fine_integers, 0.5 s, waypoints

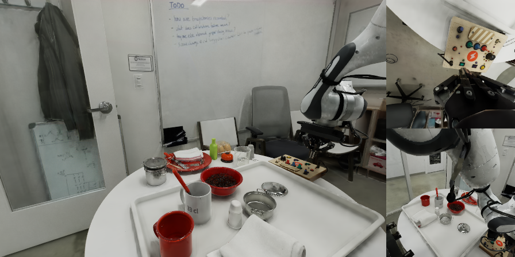R 612 -393 79, 19 -9 -98, 95 27 16, 0. Camera 225 436 415, 85 -46 -25, -48 -88 -3
61164,-39345,7881,17822,23308,617,0

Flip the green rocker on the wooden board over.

61756,-39730,6983,18262,23103,882,0
